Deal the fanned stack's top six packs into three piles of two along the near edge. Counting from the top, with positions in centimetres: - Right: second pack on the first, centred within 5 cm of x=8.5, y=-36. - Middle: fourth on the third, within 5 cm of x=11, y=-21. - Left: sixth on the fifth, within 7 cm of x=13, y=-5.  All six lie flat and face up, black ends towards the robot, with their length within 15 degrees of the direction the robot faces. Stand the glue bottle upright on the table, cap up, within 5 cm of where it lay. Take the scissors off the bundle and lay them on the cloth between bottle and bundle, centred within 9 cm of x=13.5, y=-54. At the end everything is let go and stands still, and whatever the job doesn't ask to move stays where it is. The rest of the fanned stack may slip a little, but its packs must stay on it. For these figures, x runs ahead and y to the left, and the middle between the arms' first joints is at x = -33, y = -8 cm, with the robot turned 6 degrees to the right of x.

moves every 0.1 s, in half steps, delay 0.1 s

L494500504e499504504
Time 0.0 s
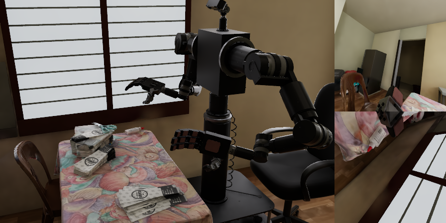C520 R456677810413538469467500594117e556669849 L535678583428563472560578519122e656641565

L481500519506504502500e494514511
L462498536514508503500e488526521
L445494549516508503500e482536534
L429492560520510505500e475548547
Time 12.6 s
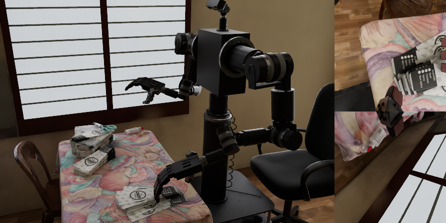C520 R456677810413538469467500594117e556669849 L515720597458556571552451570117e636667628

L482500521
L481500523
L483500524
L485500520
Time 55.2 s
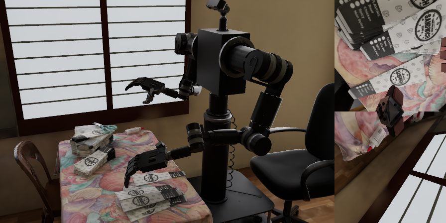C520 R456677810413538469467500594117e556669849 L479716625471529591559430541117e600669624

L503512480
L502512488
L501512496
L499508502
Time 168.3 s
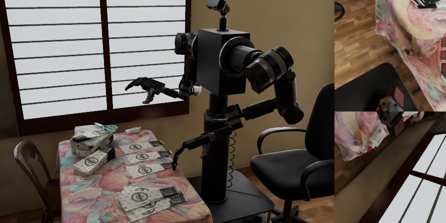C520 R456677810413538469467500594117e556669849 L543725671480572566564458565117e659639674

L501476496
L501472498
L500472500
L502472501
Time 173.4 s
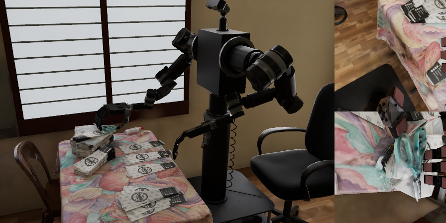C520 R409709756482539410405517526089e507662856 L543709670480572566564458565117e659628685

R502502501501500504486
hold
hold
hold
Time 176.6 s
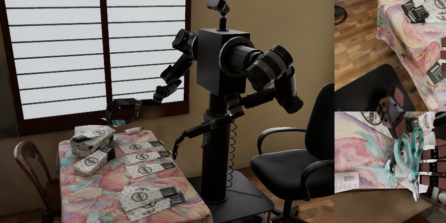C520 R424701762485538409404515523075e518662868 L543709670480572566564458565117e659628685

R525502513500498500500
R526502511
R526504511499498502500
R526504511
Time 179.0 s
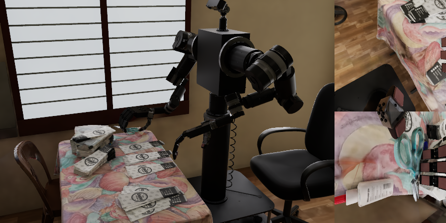C520 R445721771488536407403515518075e531663872 L543709670480572566564458565117e659628685

R500518500e516508484
R500518500e521510482
R500528500
R501528498
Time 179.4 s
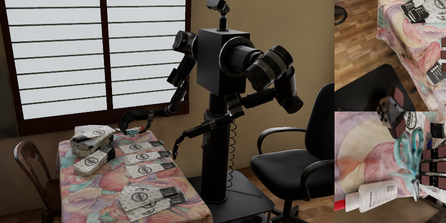C520 R444726771488536407403515518075e533664868 L543709670480572566564458565117e659628685

R500526500
R500528500e510510476
R500518500e518510479
R502520501
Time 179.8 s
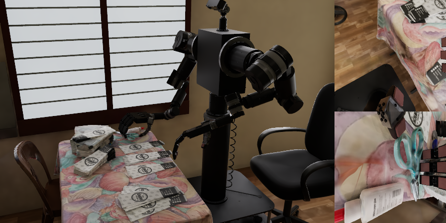C520 R444731771488536407403515518075e533666865 L543709670480572566564458565117e659628685

R500526500
R501516498
R501502498500498500511
R500498500500498500511e517504493
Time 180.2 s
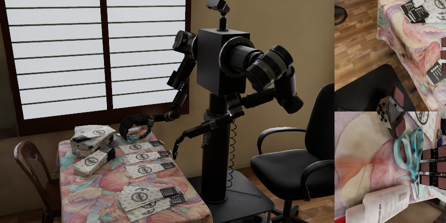C520 R445734771488536407403515518079e533667862 L543709670480572566564458565117e659628685

R502496501500500500513e526504492
R508496501500502500510
R506484500
R504476501
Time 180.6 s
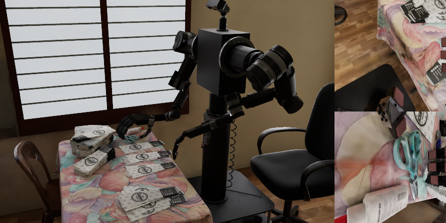C520 R445732771489536407403515518096e537667862 L543709670480572566564458565117e659628685

R501474503
R502472501
R502472501
R499484502
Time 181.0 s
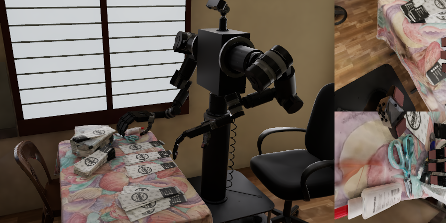C520 R446726771489536407403515518096e539666865 L543709670480572566564458565117e659628685

R499484502
R502476501
R501474503
R501474503
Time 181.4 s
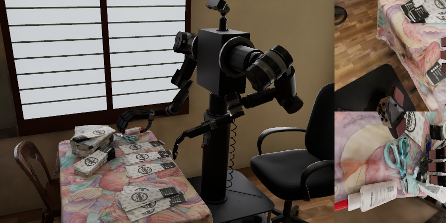C520 R446721771489536407403515518096e541665867 L543709670480572566564458565117e659628685

R502472501
R502484501
R499484502
R499476502
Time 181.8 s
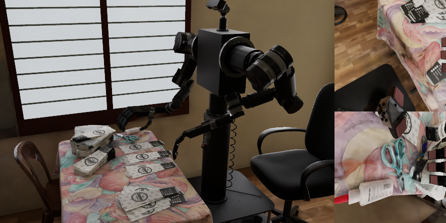C520 R446717771489536407403515518096e543664869 L543709670480572566564458565117e659628685

R501472503
R502474501
R502474501
R502484501
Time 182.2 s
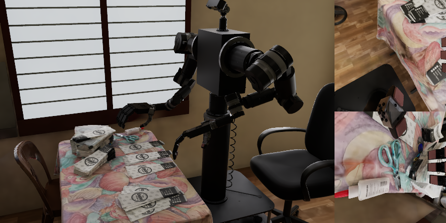C520 R446712771489536407403515518096e545664870 L543709670480572566564458565117e659628685

R499496502
hold
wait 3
R498498499e499500497
R487492502499508504500e499504491
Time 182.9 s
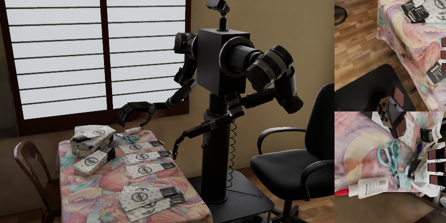C520 R446710772489536407403515518096e546664869 L543709670480572566564458565117e659628685

R473486505495518509500e497510478
R466484507490524509500e497514467
R463486515492532510500e497516459
R461488527492540510500e495516452
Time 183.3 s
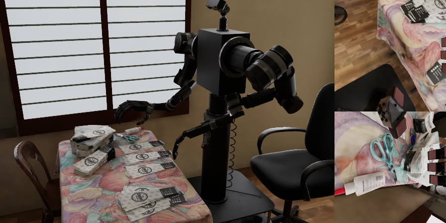C520 R439707775468530410407508536096e546666863 L543709670480572566564458565117e659628685

R466496537493544508500e496518446
R478508545497548503500e496516444
R491518556498552499500e495514441
R506526557502550494500e497512442
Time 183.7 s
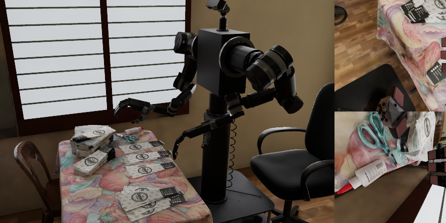C520 R433709786436526428427506568096e545669851 L543709670480572566564458565117e659628685

R521532556506548489500e496510444
R535536552505546487500e497508448
R542536544505540487500e497506453
R541530533506532487500e497504461
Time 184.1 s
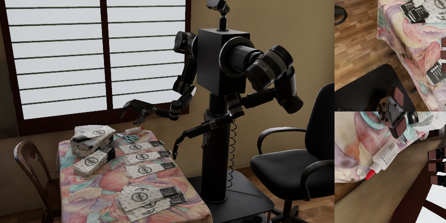C520 R440716799418536456455508589096e544671841 L543709670480572566564458565117e659628685

R535522523506522489500e497502472
R519512511502512494500e500500483
R508504503e501500492
hold
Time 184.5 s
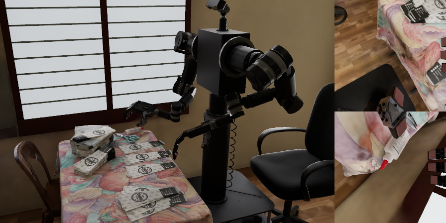C520 R445719802415541466466507594096e544671836 L543709670480572566564458565117e659628685

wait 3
R500512500500500500493
R502524501500498500493
R502526501
R502526501
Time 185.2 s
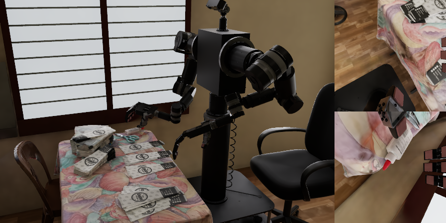C520 R445723802416541465465507593089e543672835 L543709670480572566564458565117e659628685

R502526501500498500500
R500524500
R500522500
R500522500
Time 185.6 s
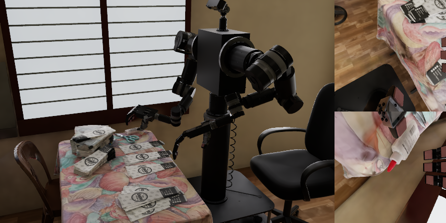C520 R445728802416541464464508593088e543672834 L543709670480572566564458565117e659628685

R500522500
R500518500
R500516500
R500510500
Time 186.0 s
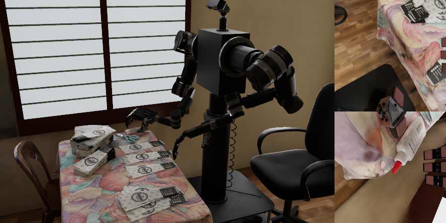C520 R445733803416541464464508593088e542672832 L543709670480572566564458565117e659628685

R497502501500500500486
R496500505500500500486
R495500509500500500490
R492500510500500500488
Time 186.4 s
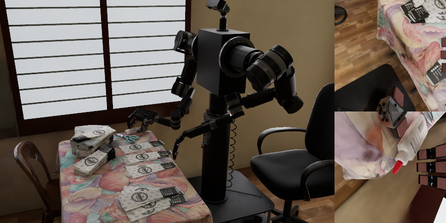C520 R445733803416541464464508593061e541672831 L543709670480572566564458565117e659628685

R495500507
R499500502500500500480
R500500500500500500481
hold
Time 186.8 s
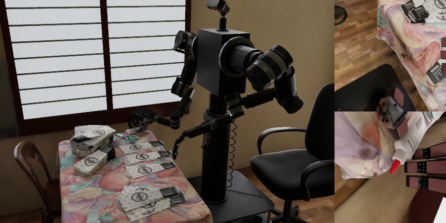C520 R444733804416541464464507593044e541672832 L543709670480572566564458565117e659628685

hold
hold
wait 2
R500488500
R500476500
